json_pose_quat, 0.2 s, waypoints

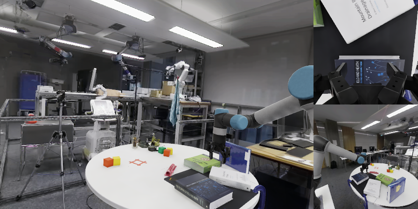R 602 -67 166, 0 0 -100, -100 6 0, 75. Camera 74 917 530, 74 -67 -6, -66 -75 7
{"arm": {"position": [0.602, -0.067, 0.166], "rotation": [0.001, 0.684, -0.729, 0.001], "gripper": 0.075}}

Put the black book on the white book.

{"arm": {"position": [0.603, -0.067, 0.144], "gripper": 0.085}}
